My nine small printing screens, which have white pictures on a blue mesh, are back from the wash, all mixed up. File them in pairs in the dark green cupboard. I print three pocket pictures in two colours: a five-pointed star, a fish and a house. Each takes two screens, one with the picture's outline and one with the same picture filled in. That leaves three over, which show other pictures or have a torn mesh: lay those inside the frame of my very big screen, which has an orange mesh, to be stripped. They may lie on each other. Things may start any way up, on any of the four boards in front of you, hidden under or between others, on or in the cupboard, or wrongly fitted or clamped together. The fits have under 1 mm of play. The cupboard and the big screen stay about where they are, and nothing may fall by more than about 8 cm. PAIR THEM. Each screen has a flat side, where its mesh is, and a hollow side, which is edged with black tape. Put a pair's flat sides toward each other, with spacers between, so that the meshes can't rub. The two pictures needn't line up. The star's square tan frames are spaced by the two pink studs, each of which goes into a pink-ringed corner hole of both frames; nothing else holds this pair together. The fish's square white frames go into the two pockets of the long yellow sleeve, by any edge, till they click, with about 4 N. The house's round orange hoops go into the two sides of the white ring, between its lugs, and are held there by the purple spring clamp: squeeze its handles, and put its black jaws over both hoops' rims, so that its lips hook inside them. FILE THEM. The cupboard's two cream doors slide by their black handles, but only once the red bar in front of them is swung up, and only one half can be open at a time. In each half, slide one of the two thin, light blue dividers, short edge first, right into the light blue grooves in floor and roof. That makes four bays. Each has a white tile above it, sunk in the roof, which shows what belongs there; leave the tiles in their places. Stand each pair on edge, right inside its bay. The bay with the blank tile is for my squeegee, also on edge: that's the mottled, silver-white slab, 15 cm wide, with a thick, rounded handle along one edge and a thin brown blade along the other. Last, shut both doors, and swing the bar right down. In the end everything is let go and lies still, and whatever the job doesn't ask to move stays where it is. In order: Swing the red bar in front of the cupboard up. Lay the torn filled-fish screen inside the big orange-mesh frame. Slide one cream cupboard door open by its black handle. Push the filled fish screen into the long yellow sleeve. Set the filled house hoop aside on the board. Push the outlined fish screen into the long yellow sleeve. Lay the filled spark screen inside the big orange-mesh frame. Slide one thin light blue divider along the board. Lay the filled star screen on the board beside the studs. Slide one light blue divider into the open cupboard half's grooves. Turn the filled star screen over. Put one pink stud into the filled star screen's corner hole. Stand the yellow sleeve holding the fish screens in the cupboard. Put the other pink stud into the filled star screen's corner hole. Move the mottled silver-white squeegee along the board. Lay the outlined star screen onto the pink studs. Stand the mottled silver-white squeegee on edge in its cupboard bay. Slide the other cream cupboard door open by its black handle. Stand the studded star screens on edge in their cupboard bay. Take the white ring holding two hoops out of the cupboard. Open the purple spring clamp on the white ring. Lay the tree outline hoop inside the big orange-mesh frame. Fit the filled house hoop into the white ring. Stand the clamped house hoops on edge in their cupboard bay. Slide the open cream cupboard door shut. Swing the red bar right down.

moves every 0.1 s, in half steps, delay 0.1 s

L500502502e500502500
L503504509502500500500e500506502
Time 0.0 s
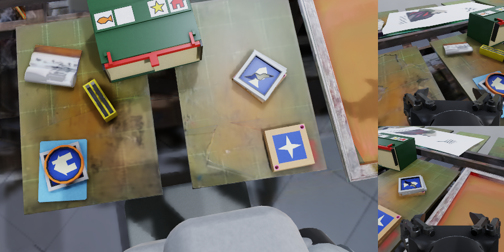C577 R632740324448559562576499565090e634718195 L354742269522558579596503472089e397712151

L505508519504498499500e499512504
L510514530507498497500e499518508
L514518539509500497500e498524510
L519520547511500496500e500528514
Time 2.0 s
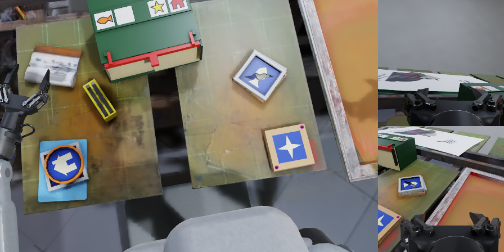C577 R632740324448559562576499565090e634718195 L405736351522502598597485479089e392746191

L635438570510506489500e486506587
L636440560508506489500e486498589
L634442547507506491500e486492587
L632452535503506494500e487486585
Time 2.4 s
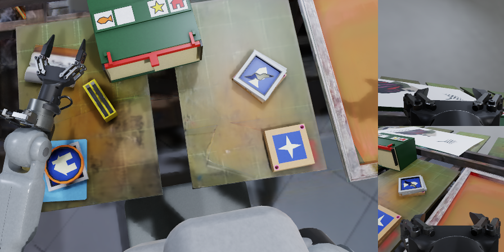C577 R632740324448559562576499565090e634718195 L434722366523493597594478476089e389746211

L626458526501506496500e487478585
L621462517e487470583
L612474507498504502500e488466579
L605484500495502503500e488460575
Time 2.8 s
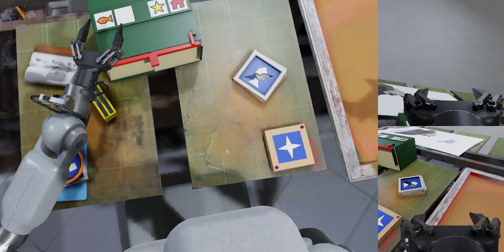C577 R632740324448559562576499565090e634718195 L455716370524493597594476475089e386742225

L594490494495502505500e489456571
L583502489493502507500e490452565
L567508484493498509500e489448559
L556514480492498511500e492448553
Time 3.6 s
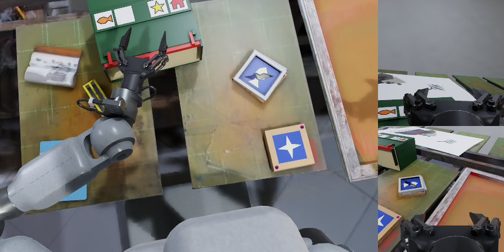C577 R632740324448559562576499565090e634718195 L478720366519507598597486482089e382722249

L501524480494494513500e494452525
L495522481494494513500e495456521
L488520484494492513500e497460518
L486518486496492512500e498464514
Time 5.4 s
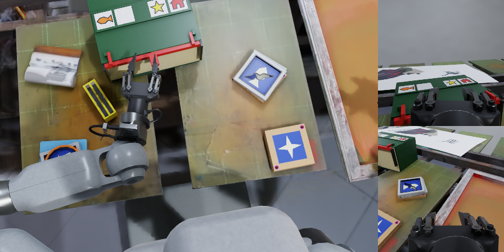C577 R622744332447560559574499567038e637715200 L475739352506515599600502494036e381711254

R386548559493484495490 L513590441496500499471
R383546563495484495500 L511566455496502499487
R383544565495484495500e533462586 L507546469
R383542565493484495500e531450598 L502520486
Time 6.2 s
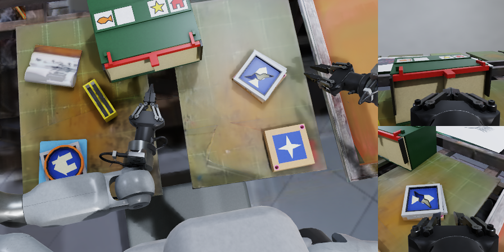C577 R581762357442568545563502578028e646702231 L477754343507517598600501493003e382720250

R411536549495486493500
R440528535497492495500
R460524520497494495500
R482514509 Le501512492
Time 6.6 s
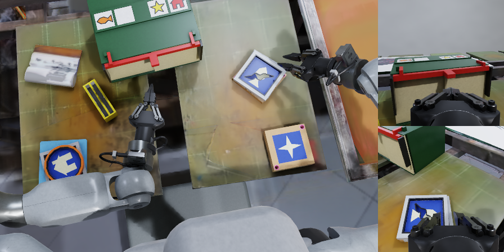C577 R566768365441570539557502582028e645692250 L477754343507517598600501493003e382720250

R493506503 Le501512492
hold
hold
hold
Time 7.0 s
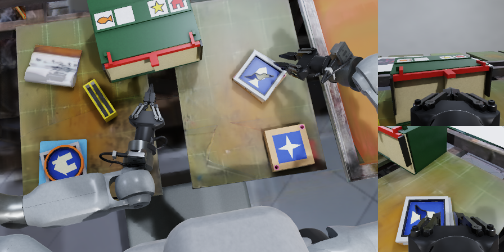C577 R564769366441571538556502583028e644690254 L477754343506517598600501493003e382721250

R493520507 L502504525
R486540512 L505510547
R485546508 L503508557
R487542504 L501508559
R489536504 L501502549
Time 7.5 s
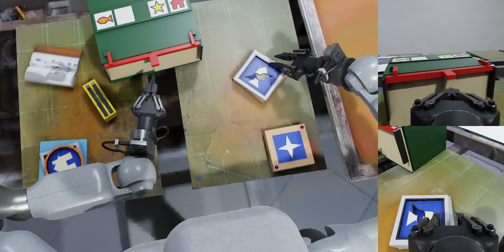C577 R562775368441571539557502582028e643689258 L478756351507517598600501493003e384722253

R489536504 L500498536
R494522501 L504474515498500500500
R498510498 L504452499494500501500
L504428501492500501500
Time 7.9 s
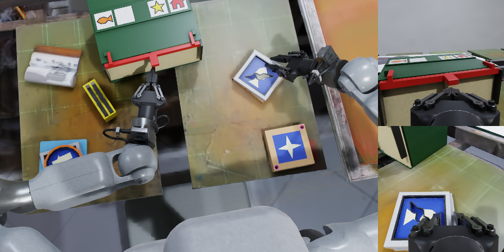C577 R560780369441571538556502583028e641688262 L478753357506521598600502494003e386719256

L503422509488500500500
L496424524490500498500
L495436534492500499500
L493458529
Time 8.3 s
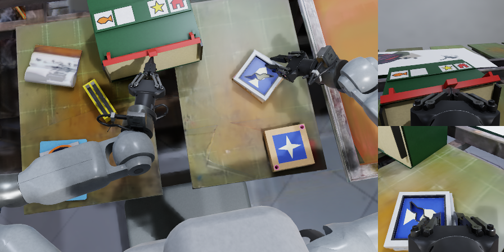C577 R560780369441571538556502583028e641688262 L477742360506531595600501493003e385713259

L493468531496500501500
L494484527494500501500
L492480527498500500500
L495490517
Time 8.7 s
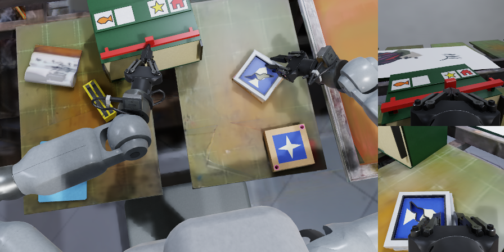C577 R560780369441571538556502583028e641688262 L476737365506534594600502493003e385710261

L496492516498500500500
L496496516496500499500
L498496516
L498496514498500500500
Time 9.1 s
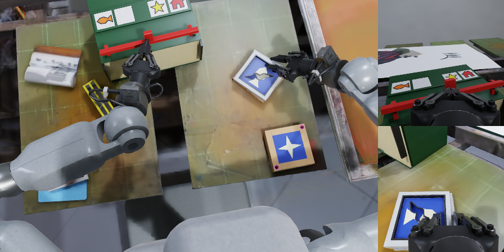C577 R560780369441571538556502583028e641688262 L475737368506535593600501493003e385708262

L498498512
L498494512498500500500
L499498508
L501496504
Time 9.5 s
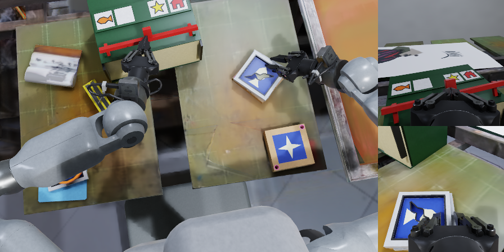C577 R560780369441571538556502583028e641688262 L474737370506537593600501493003e386708262

hold
hold
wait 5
R500500500500500500472 L508500477500500500519
R500500500500500500472 L514500452500500500519
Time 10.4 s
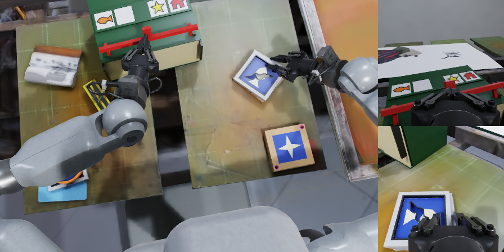C577 R560780369441571538556502583022e641688262 L474736370506537593600501494006e386708262

R500500500500500500483 L520500438498500500514
R500500500500500500488 L518504436
R500500500500500500488 L509508445490496502500
R500500500500500500488 L495514455483490503500
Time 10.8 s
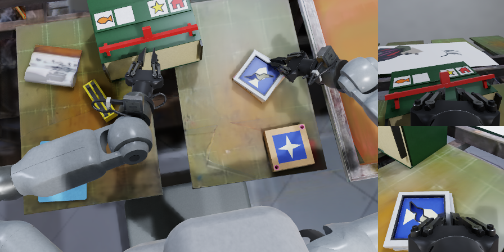C577 R560780369441571538556502583013e641688262 L477737359504539592600502495022e385709262

L471516463479480503500
L448530459473472504500
L418546469477470503500e489474492
L398560482486470500500e470474469
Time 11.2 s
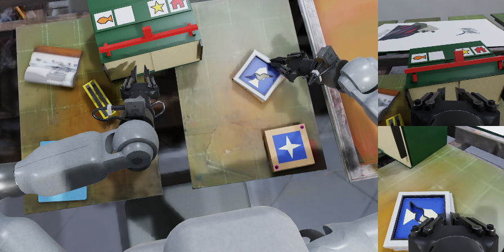C577 R560780369441571538556502583013e641688262 L468744350489554583599504511022e386708263

L391568485494474499500
L407566484500482498500
L436554482501490496500
L460538484e476490460
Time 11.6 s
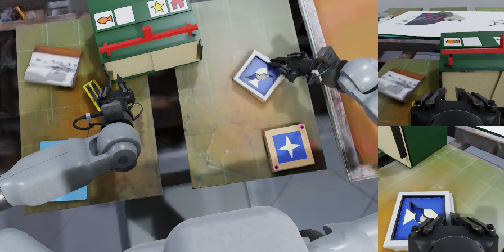C577 R560780369441571538556502583013e641688262 L449755348477557579596503526022e380706254

L481516491e489486482
L493504495
hold
hold
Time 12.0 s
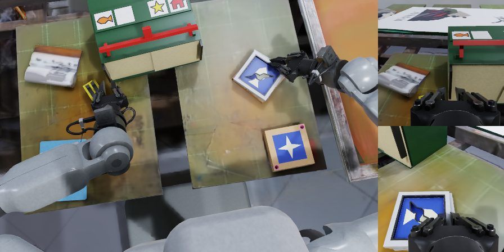C577 R560780369441571538556502583013e642688262 L445759347477557578596502527022e378706250

hold
R500480500 L495512517
R500458500 L490524537
R506452503500504502490 L494526536
R514458504497508504490 L502520525
R544474505497512504490 L524510516
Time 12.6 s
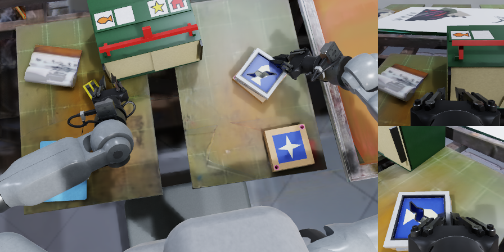C577 R562774369443572538559504581013e643689258 L445762353477557579596502527022e380707254

R568478508500514502490 L534506513
R605488514500518502490 L558504515e537496558
R625488519502520502490 L570504519e547494572
R638494522502522500490 L578502522
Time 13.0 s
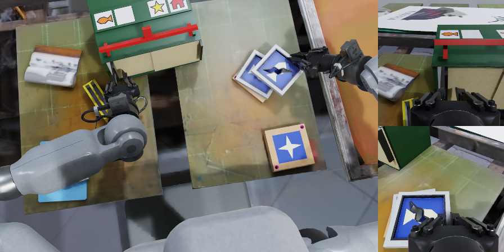C577 R581772371447572544567504574013e645692251 L456763356476557579596502527022e387708263

R637496519502522500490 L578502522
R637500519504522501490 L576502522
R636502521504522501490 L574500522e561484562
R637506519502522500490 L552500516e547472548
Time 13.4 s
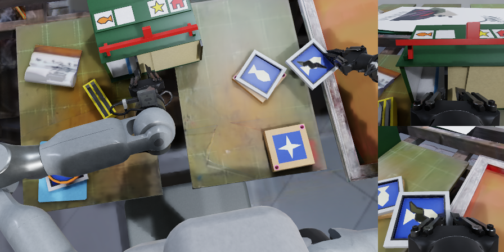C577 R608773375454572552577503564013e646695245 L472763360477558578596501527022e398708276

R635506519504520501490 L532498513
R631514514502522500490 L519500511
R630522510500524500490 L519500509
R600526507500520500490 L509500505e514464516
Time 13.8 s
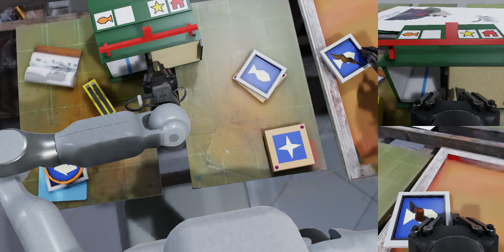C577 R634775379463571560586502551013e646695245 L477763362476557579596502527023e404704282

R574528505498518500490 L504500503e510452516
R536532502498510500490
R512532502500504500490
R500534498
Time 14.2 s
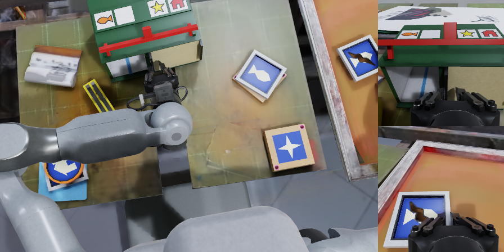C577 R644781379468571563590502544013e646694247 L477763362476557578596502528023e405699284

R500534498 Le508458511
R500520498 Le508458511
R500508498
hold
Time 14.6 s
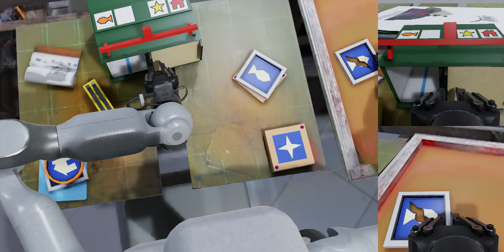C577 R644786379468571563590502544013e645693249 L477763362476557578596503527024e406695285

hold
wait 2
R498498502500500500514
R498500502500500500513
R498500502500500500510
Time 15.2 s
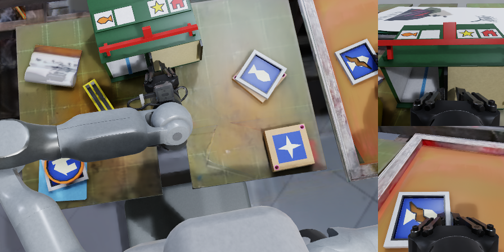C577 R644786379468571563590502544022e645693249 L477763362476557578596503527024e406696285

hold
hold
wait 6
R503480494 L497492491
R506460489 L491488480
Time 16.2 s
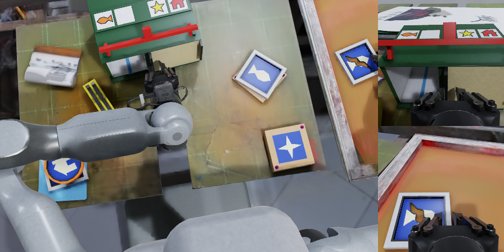C577 R644785379468572562590502544024e645693248 L477763362476557578596503527024e406695284

R501450492 L493478465
R495456493504500503500 L497472455500500498500e496430499
R470472485504494503500 L501478466499508496500e489418492
R448484480504490503500 L493486479498514498500
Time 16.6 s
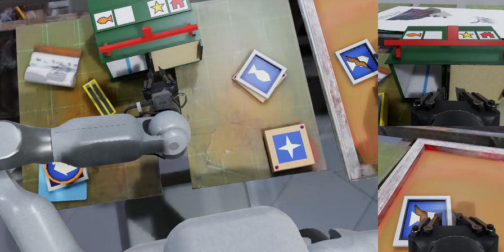C577 R642778376468571562589501545024e646696242 L479758355481557580597500523023e401689281

R416492469501486504500 L479496477495520495500
R397490462499484504500 L478498472493530493500e426460428
R383488460499482504500 L459500461493534491500e407462396
R379488459501480504500 L445504451495536491500
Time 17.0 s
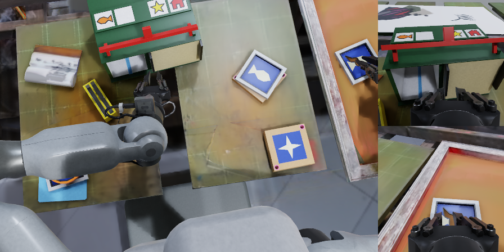C577 R622777369459571557583503555024e647699235 L476756350503560580600495500023e388683266

R377492459502480502500 L423514437495532493500
R379494457500482502500 L411518432495528495500
R377492457500480502500 L402522428498522498500
R377492459500478500500 L398524429500520498500
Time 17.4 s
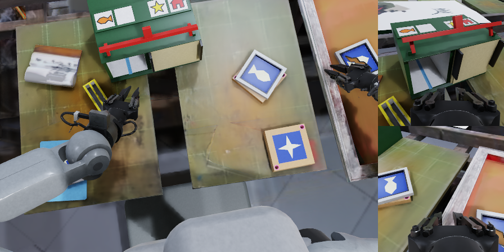C577 R600775362452571552576504565024e646700232 L462758339521561577597494478023e372683238

R377492461500478500500 L398528427498516500500
R375494460500478500500 L395524431498512500500
R373492460500476500500 L399522436500512500500
R373492460500476498500 L400520440500512500500
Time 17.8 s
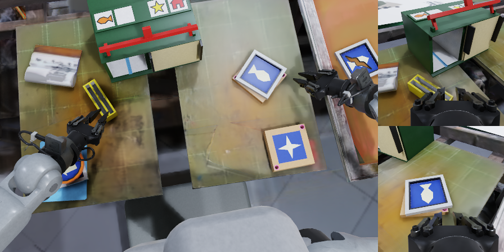C577 R573773353444570543564504577024e646699235 L438765321531562572592498462023e370692198

R390492469500478498500 L402518440500512500500
R403492473500480498500 L401512444502512502500
R434494484502486498500 L404512443498514502500
R454494485500490498500 L406512441498518502500e524496449
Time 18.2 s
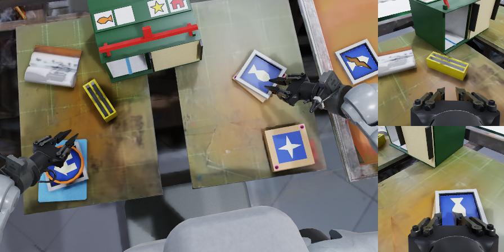C577 R555772348440571537555503584024e646696241 L420769309536565567588501452023e375698177

R481498495 L413508448497520504500e513488472
R492498499 L423506450493520503500
L452498470496516499500
L470496485500510498500
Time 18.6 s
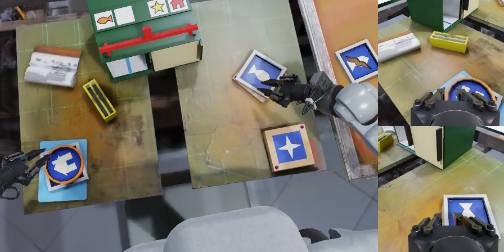C577 R551772347439572535552502585024e646695244 L402772296541571557580502440023e378697171

L495496495503508496500
L506494503
L513494506
L515494506
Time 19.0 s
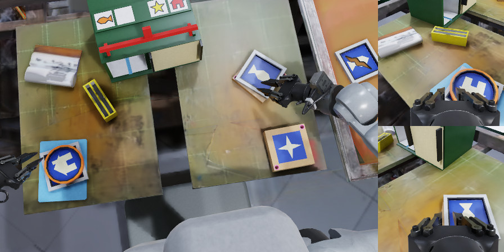C577 R551772347439572535552502585024e646695244 L398773294542572555578503437023e378697171

L515494506
L515494506
L512494504
L506496501
L504498501
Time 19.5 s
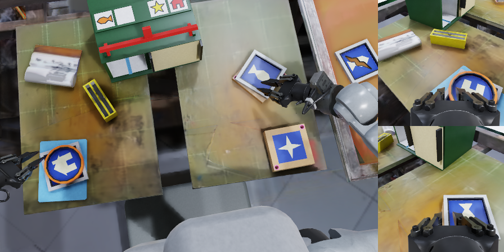C577 R551772347439572535552502585024e646695244 L399772295544570556577502436023e378697171

hold
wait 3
R491516507 L507518507500502500500
R484530510 L512532514
R487534504 L511530510498504500500
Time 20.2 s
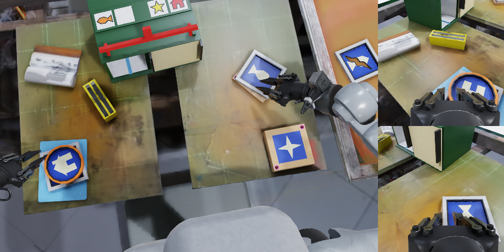C577 R550774349439571536552502585024e646694246 L401774297545569556576502436023e377696173

R492530501 L505526505
R493526503 L503526507
R494526501 L503524505
R496518499 L504516501
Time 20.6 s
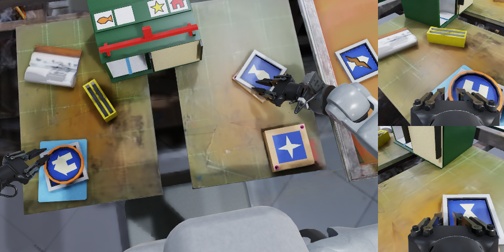C577 R548778350439571536552502585024e645692251 L402779298546570555576502434023e375696177

R496514497 L502512500
R496514501 L502512502
R496516499 L502514502
R498516500 L502514502
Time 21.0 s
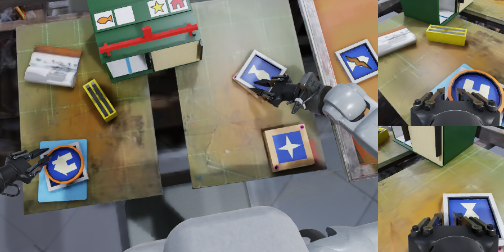C577 R547780350439571535552502585024e644691253 L403781299546570555576502434023e375695178

R498514500 L502514500
R498514500 L502514500
R498510500 L500510500
R500506498 L498504500
